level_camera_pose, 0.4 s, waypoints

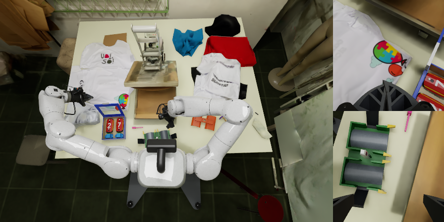R -14 1088 295, -29 95 -7, -28 -1 96, 77. L -537 1053 454, 47 82 33, 56 0 -83, 0. Camera 1343, -1 95 32, 100 1 0
R496772324471595493472499596077 L366763364547582533556500417000

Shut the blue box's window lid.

R496772324471595493472499596078 L366770361548582532556500417000
